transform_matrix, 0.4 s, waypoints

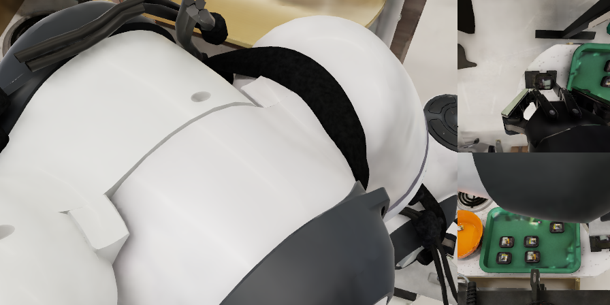R 544 -273 43, -1 0 -100, -9 100 0, 43. Camera 153 -209 954, 44 18 -88, 38 -93 0
matrix: -0.996 -0.090 -0.006 0.544 -0.090 0.996 0.003 -0.273 0.006 0.004 -1.000 0.043; gripper: 0.043

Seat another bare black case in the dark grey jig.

matrix: -0.996 -0.085 -0.007 0.546 -0.085 0.996 0.004 -0.274 0.007 0.004 -1.000 0.039; gripper: 0.033
